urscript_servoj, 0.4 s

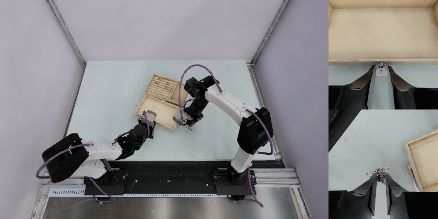R joints 33 99 85 -82 -32 -102, 214 -91 147, -36 40 -84, 73 69 1, 14. L joints -54 75 17 35 -28 -9, 253 86 83, 86 -39 -34, -42 -91 -4, 18. Camera -181 14 952, 51 1 -86, 0 -100 -1
servoj([0.5788, 1.7222, 1.4846, -1.4287, -0.5629, -1.7744]) # right
rq_move(213) # right
servoj([-0.9367, 1.3034, 0.2920, 0.6129, -0.4846, -0.1540]) # left
rq_move(201) # left

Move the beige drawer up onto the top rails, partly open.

rq_move(255) # right
servoj([-0.9123, 1.2861, 0.2392, 0.7525, -0.4404, -0.0991]) # left
rq_move(255) # left
